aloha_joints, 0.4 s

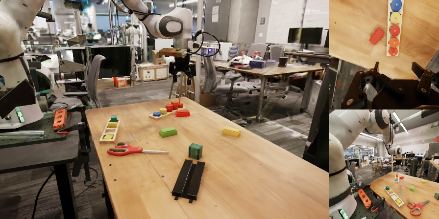R joints 3 39 6 -91 -5 130 -22, 692 97 136, 0 -2 -100, -53 85 -2, 80. Camera 329 -934 389, 24 91 -34, 97 -26 0
[0.052, 0.686, 0.108, -1.587, -0.087, 2.265, -0.378, 1.00]

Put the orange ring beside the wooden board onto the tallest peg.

[0.041, 0.638, 0.120, -1.637, -0.065, 2.263, -0.379, 1.00]
